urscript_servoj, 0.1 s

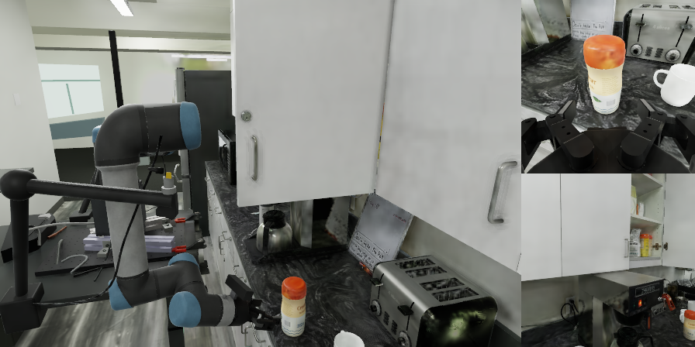R joints -251 -13 95 -152 -29 -113, 503 -377 120, 77 44 -45, 50 -87 0, 85. Camera 396 -1138 756, 11 96 -28, 99 -11 0
servoj([-4.3760, -0.2292, 1.6613, -2.6509, -0.5058, -1.9668])
rq_move(0)

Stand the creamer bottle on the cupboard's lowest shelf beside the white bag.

servoj([-4.2735, -0.1209, 1.5741, -2.8521, -0.4798, -1.7627])
